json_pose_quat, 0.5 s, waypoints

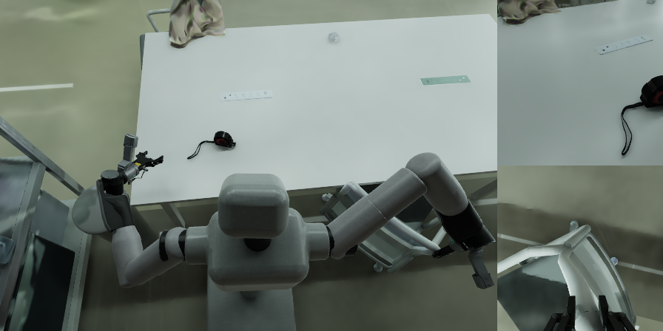R 11 -709 137, -1 -14 -99, -25 96 -14, 24. L 468 423 146, 76 -32 -57, -38 -93 1, 70. Camera -191 42 1243, 48 -3 -88, -3 -100 2
{"right": {"position": [0.011, -0.709, 0.137], "rotation": [0.015, 0.126, -0.989, 0.071], "gripper": 0.024}, "left": {"position": [0.468, 0.423, 0.146], "rotation": [0.095, 0.869, -0.168, 0.456], "gripper": 0.070}}

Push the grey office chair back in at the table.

{"right": {"position": [0.073, -0.777, 0.136], "rotation": [0.040, 0.225, -0.969, 0.094]}}
